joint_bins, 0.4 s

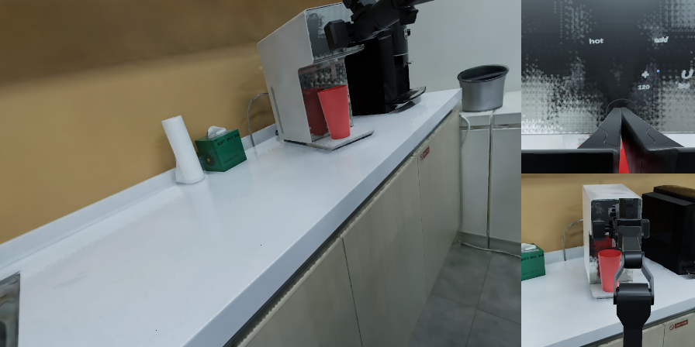R joints -31 105 102 -8 -11 -2, 504 -264 286, 93 -33 -18, -34 -94 -1, 0. Camera 113 443 246, 74 -60 -32, -67 -69 -26

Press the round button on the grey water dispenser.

126 112 106 136 127 127 0
